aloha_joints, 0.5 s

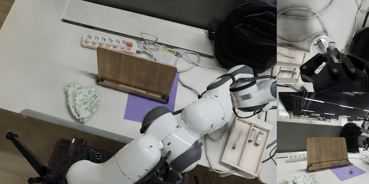R joints -37 54 -10 -71 27 127 23, 590 -502 126, 21 10 -97, 96 14 22, 23. Camera 119 -118 1322, 29 8 -96, 26 -97 0
[-0.642, 0.940, -0.174, -1.241, 0.468, 2.214, 0.394, 0.26]

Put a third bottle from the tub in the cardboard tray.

[-0.627, 0.901, -0.183, -1.286, 0.449, 2.210, 0.405, 0.00]
